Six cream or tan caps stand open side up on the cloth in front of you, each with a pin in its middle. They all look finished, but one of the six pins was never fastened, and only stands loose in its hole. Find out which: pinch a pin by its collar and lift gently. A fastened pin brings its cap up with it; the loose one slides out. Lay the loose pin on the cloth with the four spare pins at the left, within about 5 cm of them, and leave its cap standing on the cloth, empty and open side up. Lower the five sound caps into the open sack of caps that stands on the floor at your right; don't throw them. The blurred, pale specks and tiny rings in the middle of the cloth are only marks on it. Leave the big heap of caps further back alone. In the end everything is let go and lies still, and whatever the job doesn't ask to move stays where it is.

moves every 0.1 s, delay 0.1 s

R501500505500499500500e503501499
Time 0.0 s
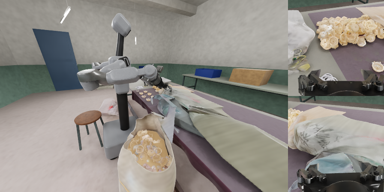C523 R551567431555558560572503431088e420535378 L463568629580559498500496400088e333530573

R503498519502495499500e512503495
R505495539503489499500e525507491
R506492557504485498500e538509487
R503488571504481498500e549508486
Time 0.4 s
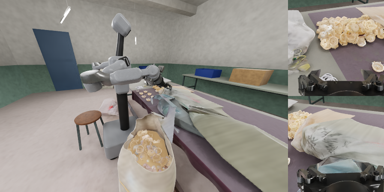C523 R552566439551556565577504436088e425536376 L463568629580559498500496400088e333530573

R496486581504477498500e559505486
R488483585502474497500e566500488
R479483584500472497500e571492491
R470484581498471496500e574483496
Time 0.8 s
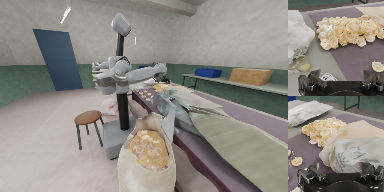C523 R550560476525551582595503469088e452537371 L463568629580559498500496400088e333530573

R463489571495472496500e573474501
R457494559492473497500e569464505
R457500545489474496500e563455510
R459505530486477496500e555447514
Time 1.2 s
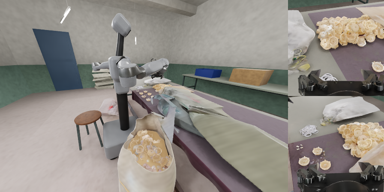C523 R534556503494558581600497509088e481525372 L463568629580559498500496400088e333530573

R464509517484481496500e544443517
R469514506484484496500e533442519
R478513495484487496500e521441519
R485512488484490496500e512445519
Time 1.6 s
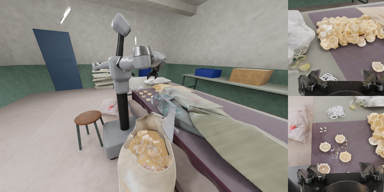C523 R520560509479576562593497536088e499502379 L463568629580559498500496400088e333530573

R490511486486493496500e506453518
R494508486489496496500e500462514
R497505488492498497500e498472511
R498503493495498499500e499483507
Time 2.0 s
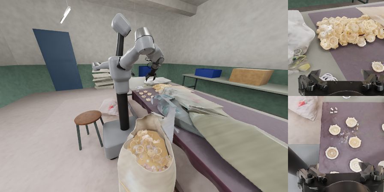C523 R516564503478587545590499545088e501484386 L463568629580559498500496400088e333530573

R499501498e501494503
hold
hold
hold
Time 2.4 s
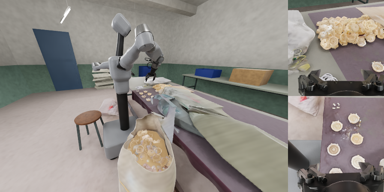C523 R516565502478588542589500546088e501480387 L463568629580559498500496400088e333530573

hold
R502506500500501499500e502501500
R505522500498502499500e508501504
R507543499496503499500e517502511
R505559498495504499500e523504515
R500567495495503499500e527507517
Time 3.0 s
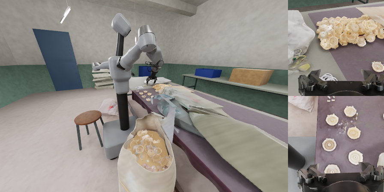C523 R519574503482589541590499543088e505481390 L463568629580559498500496400088e333530573

R493568493495502500500e527511518
R488562492496501500500e525513517
R486548493e519512513
R488529495e512508508
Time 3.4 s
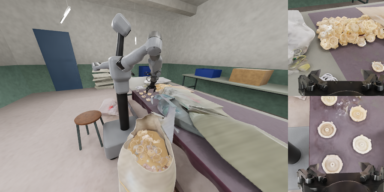C523 R518603501486592536592499539088e516485397 L463568629580559498500496400088e333530573

R494512497e505504504
R498503499
hold
hold
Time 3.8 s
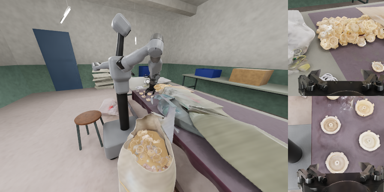C523 R516608499485592535592500539088e518487399 L463568629580559498500496400088e333530573

hold
R499504501499500500460
R499508501499500500460
R499510501500500500460
R500511501500500500463e508495512
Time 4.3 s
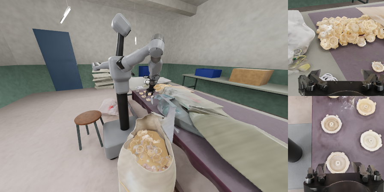C523 R515610500485593535592500539052e520486401 L463568629580559498500496400088e333530573

R500510501500500500475e509492515
R499510500499501500487
R499511500
R499511500
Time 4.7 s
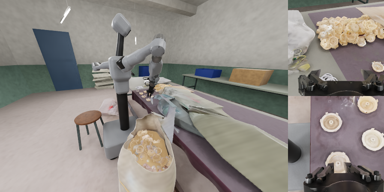C523 R515614500485593535592500539021e523485405 L463568629580559498500496400088e333530573

R501510501
R501510501
R501509500e506498509
R501507500e505497509
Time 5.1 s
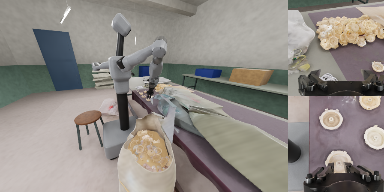C523 R515619501485593535592500539021e525487408 L463568629580559498500496400088e333530573

R501504499
R501503499
R501502500500500500487
R501501500500500500487
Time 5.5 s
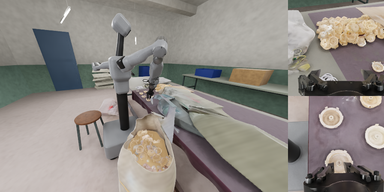C523 R515620500485593534592500539018e527487410 L463568629580559498500496400088e333530573

R501500500500500500491
hold
hold
hold
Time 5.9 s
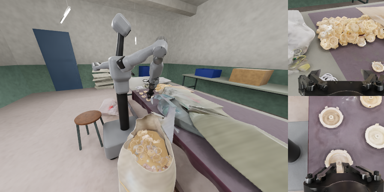C523 R515620500485593534592500539012e527487410 L463568629580559498500496400088e333530573

R500497500
R500494500
R500489500
R500485500
R500480500
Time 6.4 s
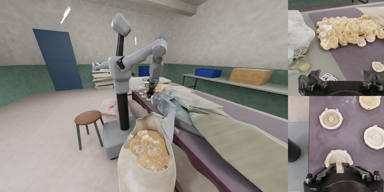C523 R515618500485593534592500539012e526485409 L463568629580559498500496400088e333530573

R499476500e487482494
R499484501e492486499
R500495501
hold
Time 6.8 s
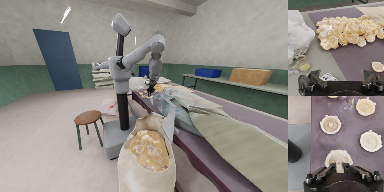C523 R515610501486593534592500539012e522480407 L463568629580559498500496400088e333530573

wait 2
R499505500
R499511500
R500514500
R501513500
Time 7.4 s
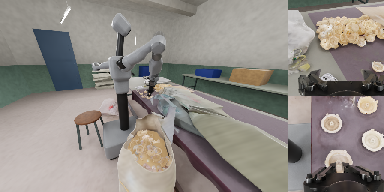C523 R515613500485593534592500539012e523481408 L463568629580559498500496400088e333530573

R501508500
R501508500
R501509500
R501509500
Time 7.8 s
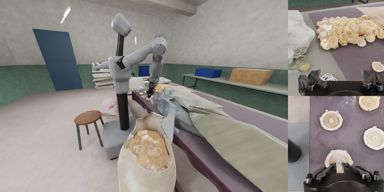C523 R515617500485593534592500539012e525483410 L463568629580559498500496400088e333530573

R501507501
R501506500
R501503500500500499514
R501501500500500499509
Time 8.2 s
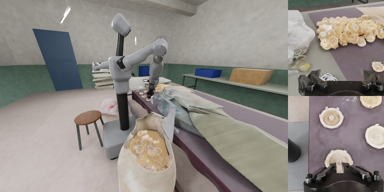C523 R515620500485593534592500539013e527485411 L463568629580559498500496400088e333530573

R500500500500500500506
hold
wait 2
R501493500
R500486500
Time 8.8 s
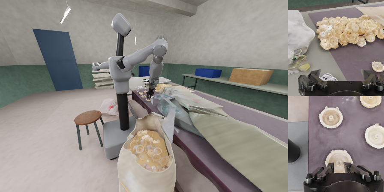C523 R515620500485593534592500539021e527485411 L463568629580559498500496400088e333530573

R500482501e491486496
R499482500e491486496
R500489500
R500496500
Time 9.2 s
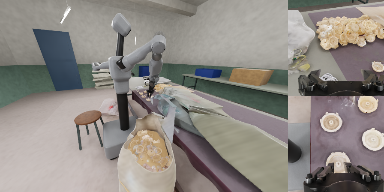C523 R515613501486593534592500539021e524481409 L463568629580559498500496400088e333530573

hold
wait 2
R499505499
R500510499
R500513499
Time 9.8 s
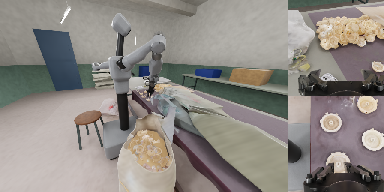C523 R515614500485593534592500539021e524481409 L463568629580559498500496400088e333530573

R501513500
R501510501
R501507501
R501505501
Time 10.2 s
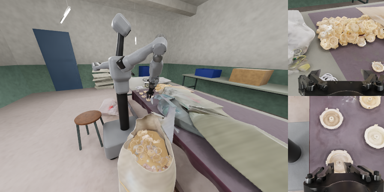C523 R515618500485593534592501538021e526483411 L463568629580559498500496400088e333530573

R501504500
R501502501500499500486
R501500501500499500486
R501500501501500499492
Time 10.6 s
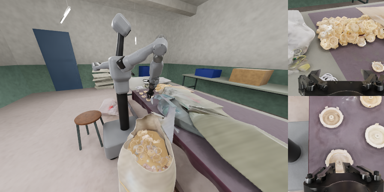C523 R515620500485593534592501539013e527484412 L463568629580559498500496400088e333530573

hold
hold
hold
R500497500500500500504
R500494500
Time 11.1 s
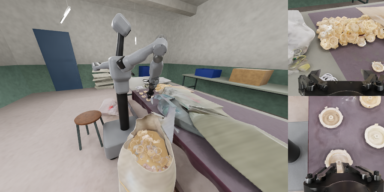C523 R515620500486593535592500539011e527484412 L463568629580559498500496400088e333530573

R501489500
R500485500
R500480500
R500476500
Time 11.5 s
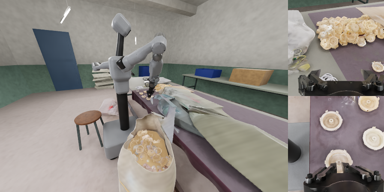C523 R515615500485593534592500539011e524481410 L463568629580559498500496400088e333530573

R501485501
R501495501
hold
hold
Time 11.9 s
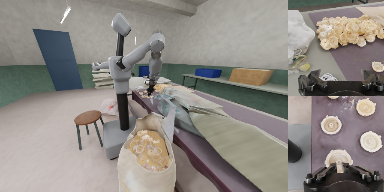C523 R515610500486593535592500539011e520478406 L463568629580559498500496400088e333530573

R499490493
R498479486500500500500
R499467476500499499500
R499460466499498499500e446485461
R500457464e438483464
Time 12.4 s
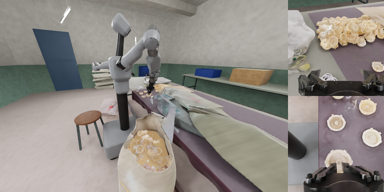C523 R514600492484593533591501540011e509475397 L463568629580559498500496400088e333530573

R501458463
R500459462500499498500
R501459460
R501460459
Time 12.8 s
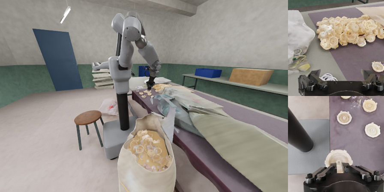C523 R513585478484593533591501542011e486467387 L463568629580559498500496400088e333530573

R502461459499500498500
R502461458
R501460459500500498500
R503477476
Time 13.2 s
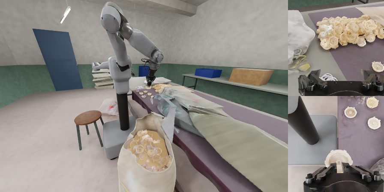C523 R512568460484594531590501544011e459457389 L463568629580559498500496400088e333530573

R505493494
hold
hold
R504500497e502501499
R514499488501503500500e502502498
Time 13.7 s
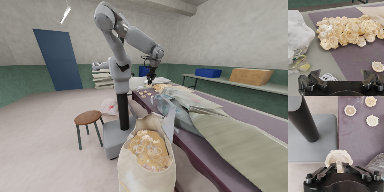C523 R513562454485594531590499544011e451456389 L463568629580559498500496400088e333530573

R526499474502506499500e502504497
R536499457502509498500e501506495
R541501440501512497500e501508493
R541506423500514498500e502510492
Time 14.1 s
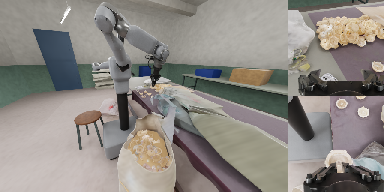C523 R523562441490593535593497536011e452458388 L463568629580559498500496400088e333530573

R533511407499515499500e503511491
R521515394497515500500e502511491
R506518386495515501500e502511492
R490521384493515502500e502511492
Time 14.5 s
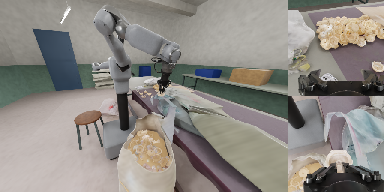C523 R534566409496594534598497520011e453462385 L463568629580559498500496400088e333530573

R475520386491514504500e502511493
R465517395491512506500e504510493
R460513409492510506500e504509494
R461508426493507506500e503508495
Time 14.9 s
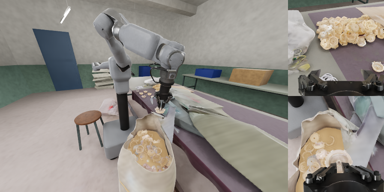C523 R525575363496597525600504502011e455466382 L463568629580559498500496400088e333530573

R467504445494505505500e502506496
R481502468496503502500e501503498
R492501487e500501499
R499500497
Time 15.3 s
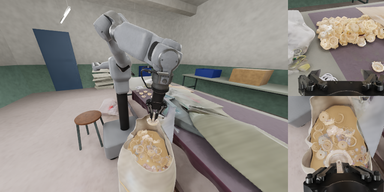C523 R512577340491598517599511494011e456468380 L463568629580559498500496400088e333530573

hold
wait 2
R500508499500501500500e503503498
R500529497501502500500e509511493
R498556495502503500500e518521488
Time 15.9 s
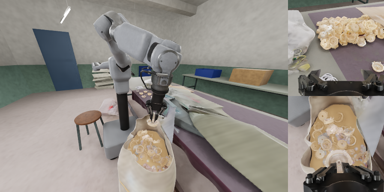C523 R512578339491598517599510493011e456469380 L463568629580559498500496400088e333530573

R494576495501503500500e525529486
R488585496e528534486
R483586498e530538487
R481580500500499502500e531538490
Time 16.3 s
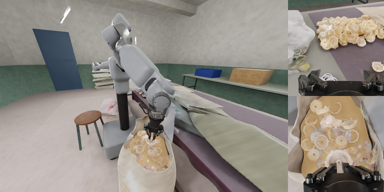C523 R511612337493598518599509490011e467481374 L463568629580559498500496400088e333530573

R481567501499498502500e528534494
R485550501499497501500e522526497
R489529500e513516499
R495511499e505507500
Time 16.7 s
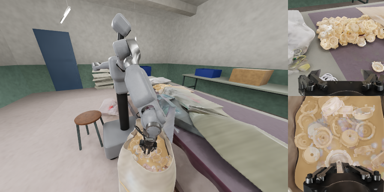C523 R505637338491598518599510493011e477494372 L463568629580559498500496400088e333530573

R499501498
hold
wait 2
R500506500
R500511500
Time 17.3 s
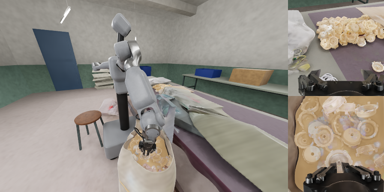C523 R504639338491598517599510493011e478496372 L463568629580559498500496400088e333530573

R500514501
R500513500
R500511499
R500510499
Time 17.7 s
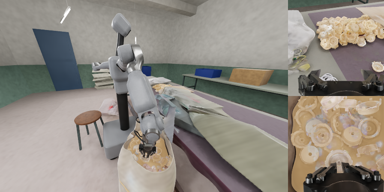C523 R504644338491598517599510493011e481499372 L463568629580559498500496400088e333530573

R499506499500500500514
R499502500500500501510
R499500499499500501506
Re495500499
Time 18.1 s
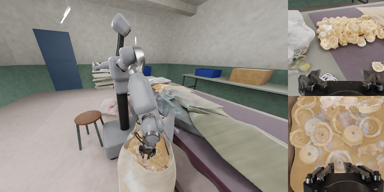C523 R504646338490598517599511493021e483501372 L463568629580559498500496400088e333530573

hold
hold
R503488503501499499500
R506476506501498499500
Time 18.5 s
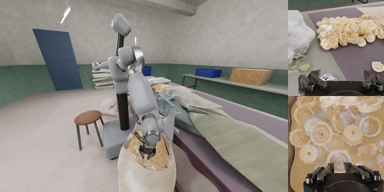C523 R504645338490598517599511494021e481499372 L463568629580559498500496400088e333530573

R508463514501497499500
R511457526501495499500
R511456534502495498500
R508458539503495498500
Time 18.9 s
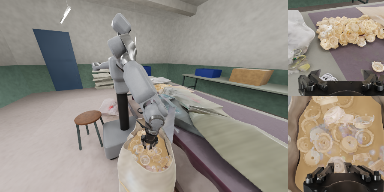C523 R507629344491598517600510499021e470489372 L463568629580559498500496400088e333530573

R504460540502494499500e463476507
R504461541502494499500e464479508
R505462545502495498500
R503463544502495498500
